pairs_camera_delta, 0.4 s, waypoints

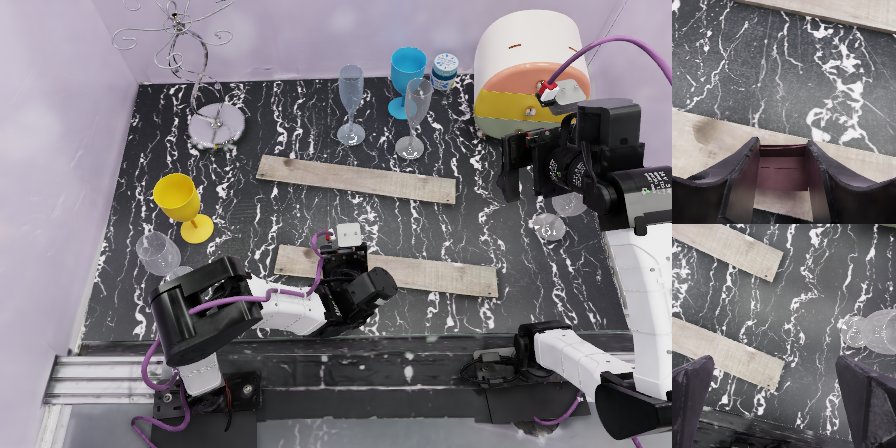R 309 -82 779, -16 -33 93, 97 -23 9, 91. L 14 60 1000, -7 -68 73, 100 -10 1, 36. Camera 962, -3 -47 -88

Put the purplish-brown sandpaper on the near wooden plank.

R: position x=+0 y=+0 z=+0 grip=+1 | L: position x=-3 y=+2 z=+1 rotation rx=-0.5 ry=-1.3 rz=+0.7 grip=-36
